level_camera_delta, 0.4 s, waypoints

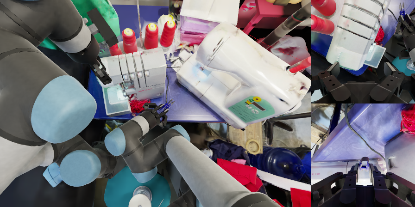R 39 659 141, 57 64 52, -66 -2 75, 19. L -170 432 220, 2 100 2, 56 0 -83, 85. Camera 1112, 1 97 25, 100 -1 0

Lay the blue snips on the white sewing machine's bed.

R639447543502515499481
